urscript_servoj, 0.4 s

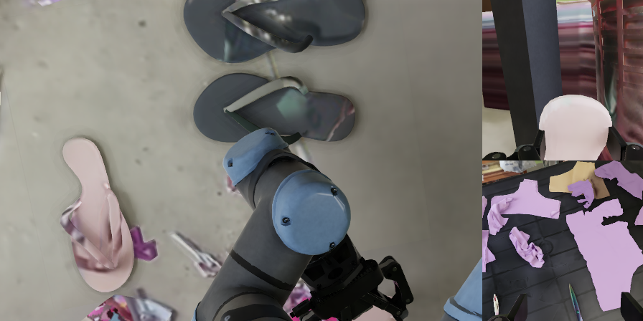R joints -72 -52 -112 -76 81 16, 374 -362 432, 51 1 -86, 1 -100 -1, 88. L joints -29 -195 -68 -88 115 -174, 130 499 -466, -80 -59 -14, -59 81 -4, 60. Camera 468 786 368, -12 -12 -99, 3 -99 11
servoj([-1.2508, -0.9147, -1.9514, -1.3350, 1.4221, 0.2721]) # right
rq_move(0) # right
servoj([-0.5015, -3.4086, -1.1814, -1.5357, 2.0015, -3.0346]) # left
rq_move(80) # left

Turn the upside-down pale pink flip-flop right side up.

servoj([-0.5270, -3.6172, -0.8259, -1.8420, 1.9765, -3.1098]) # left
rq_move(196) # left
